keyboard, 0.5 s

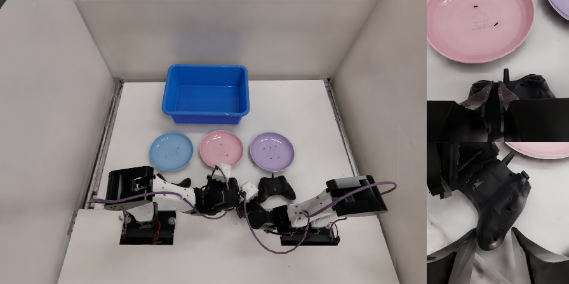R 88 929 263, -58 35 73, 78 0 62, 43. L 20 911 342, 25 37 90, 96 5 -29, 9. Camera 967, -1 87 49, 100 1 0

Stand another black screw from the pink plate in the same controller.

R> x2 L> d10 r28 w1 k9 e8 j7 x1
